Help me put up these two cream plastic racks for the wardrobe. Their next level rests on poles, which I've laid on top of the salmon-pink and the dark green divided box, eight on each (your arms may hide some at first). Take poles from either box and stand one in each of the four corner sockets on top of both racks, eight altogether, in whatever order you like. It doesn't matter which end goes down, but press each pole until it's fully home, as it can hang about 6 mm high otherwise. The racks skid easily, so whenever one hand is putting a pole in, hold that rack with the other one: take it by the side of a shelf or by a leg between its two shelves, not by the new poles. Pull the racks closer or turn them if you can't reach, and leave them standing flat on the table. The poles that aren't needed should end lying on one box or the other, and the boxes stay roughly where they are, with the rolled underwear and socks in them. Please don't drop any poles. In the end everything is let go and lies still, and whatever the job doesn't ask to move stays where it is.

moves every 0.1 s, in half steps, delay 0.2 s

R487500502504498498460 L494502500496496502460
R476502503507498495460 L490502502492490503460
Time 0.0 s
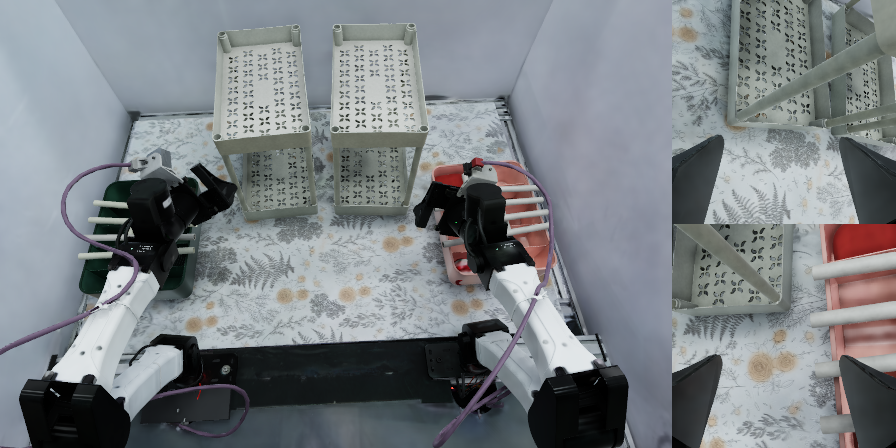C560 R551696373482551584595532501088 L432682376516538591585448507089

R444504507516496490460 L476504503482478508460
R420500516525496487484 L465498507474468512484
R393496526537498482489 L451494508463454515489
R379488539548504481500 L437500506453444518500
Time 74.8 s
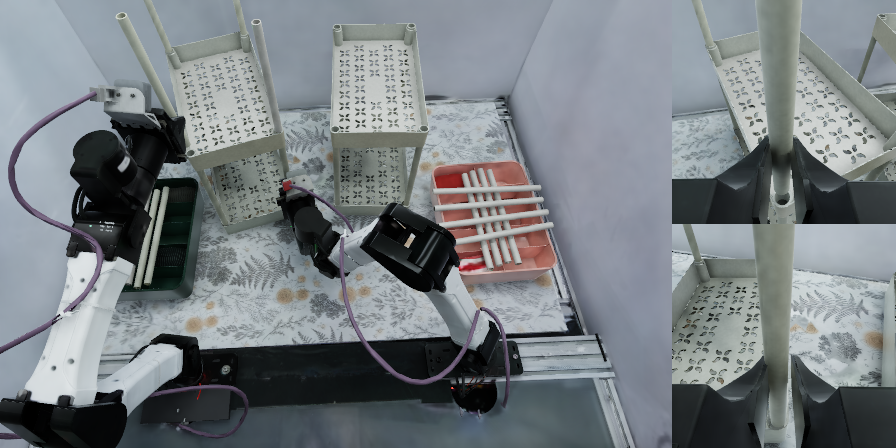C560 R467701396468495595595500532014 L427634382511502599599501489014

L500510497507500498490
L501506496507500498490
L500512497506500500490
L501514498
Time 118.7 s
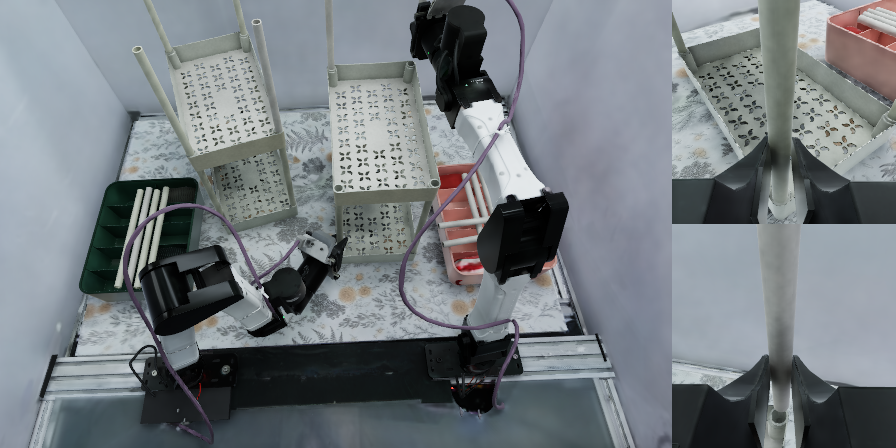C560 R537630443478499597597500522014 L500703360553494585585500447015

R503502500
R503504500
R503504500
R503504500
R503502500
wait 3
R498508496497498500490
R494514492496496499490
R494524492
R494526492
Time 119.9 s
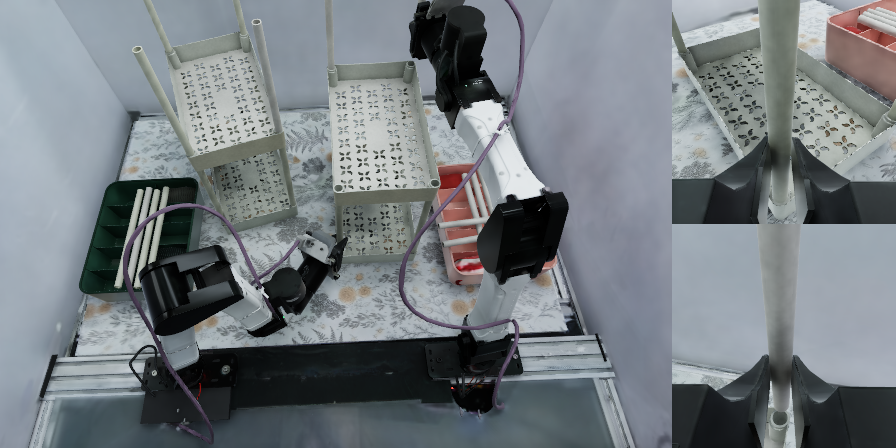C560 R536632443477501597597500523014 L500703360553494585585500447015

R498522493
R499506492506498502490
R499492492510498504490
R499488489512498505490
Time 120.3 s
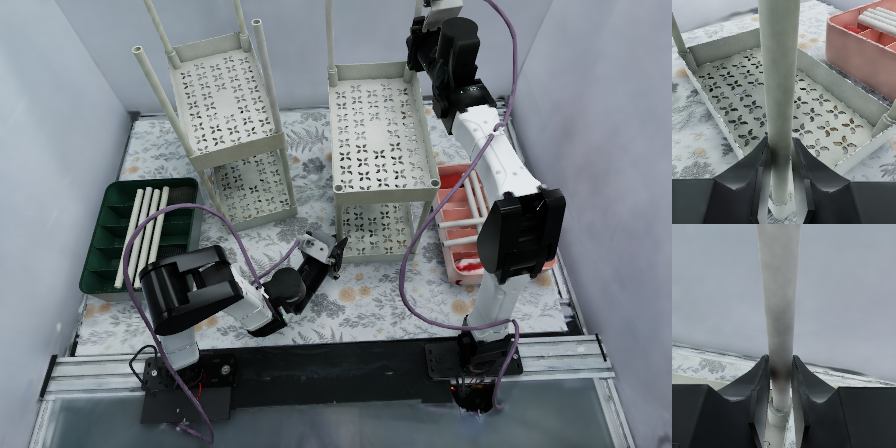C560 R536641443477506597597500523014 L500703360553494585585500447015

R499486489513498503490
R499494489510498504490
R499504492509500502490
R500514494504500501490
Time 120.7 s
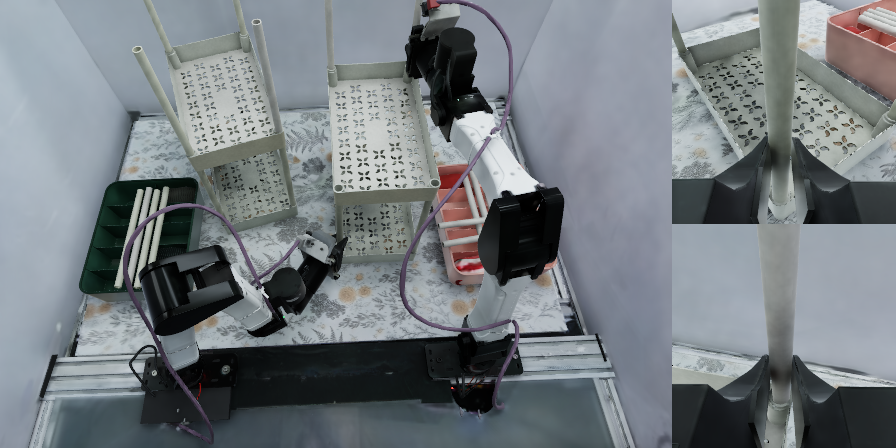C560 R536643443476503597597500524014 L500703360553494585585500447015

R501528496496500499490
R501542496489500498490
R501556493477500496490
R502570491470500495490
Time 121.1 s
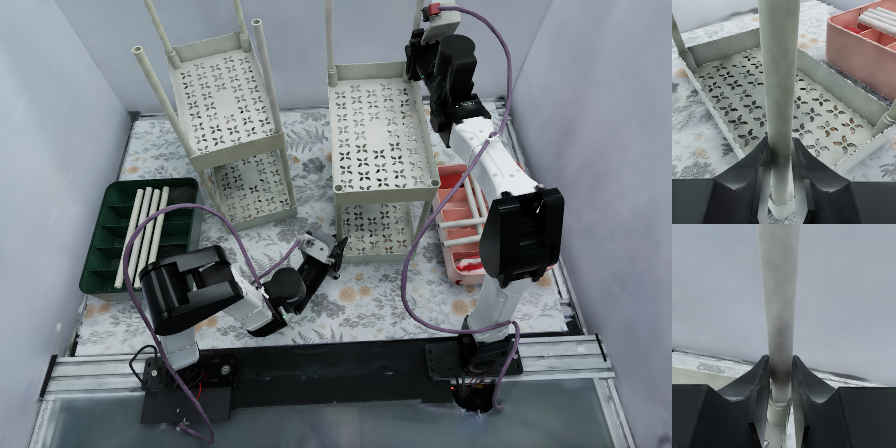C560 R536643443476500597597500524014 L500703360553494585585500447015

R501566493473500495490
R501562493477500496490
R500560494477500496490
R501562493477500496490
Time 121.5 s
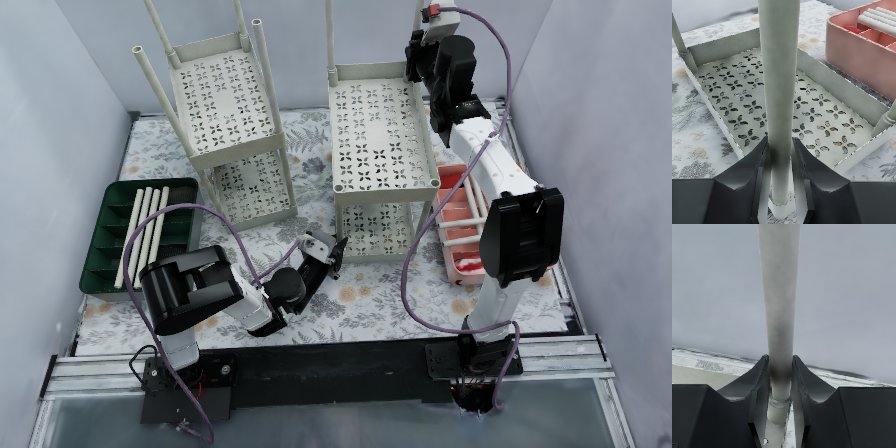C560 R536644443477501597597500523014 L500703360553494585585500447015

R501562493477500496490
R501562493477500496490
R501562493477500496490
R500558494477500496490
R500556494477500496490
R500556494479500497490
R502644486453500491490
R504732477427500484490
R511810451399500479490
R516888427370500473490
R517880422369500471490
R518868418369500471490
R513776440398500478490
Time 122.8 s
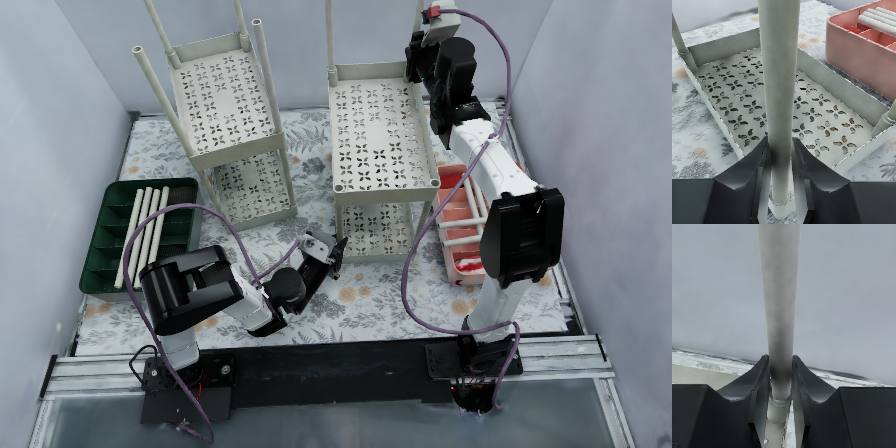C560 R536644442477500597597500523014 L500703360553494585585500447015

R508696467427500484490
R504610480455500490490
R500544497480500496490
R500550497480500496490
